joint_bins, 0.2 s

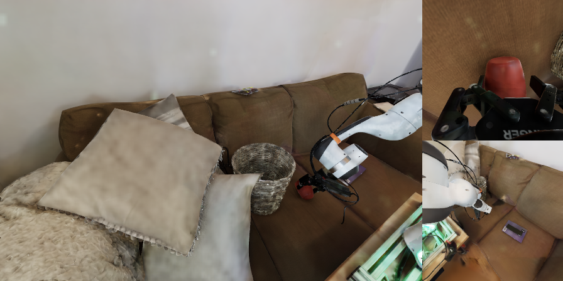R joints -62 78 33 -122 28 199 -49, 436 -131 47, 31 26 -92, 47 79 38, 88. Camera 79 707 864, 69 -45 -57, -52 -85 5

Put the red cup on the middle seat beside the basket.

128 128 128 128 128 128 128 255
